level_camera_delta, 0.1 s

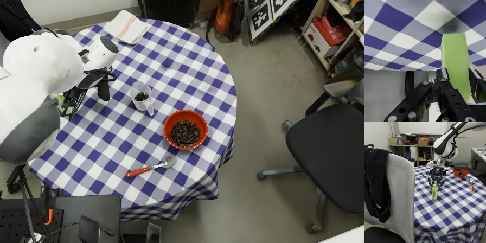R -452 848 517, -68 72 -16, 19 -4 -98, 30. Camera 931, 0 89 46, 100 0 0

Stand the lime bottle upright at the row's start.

R494516512505502503470
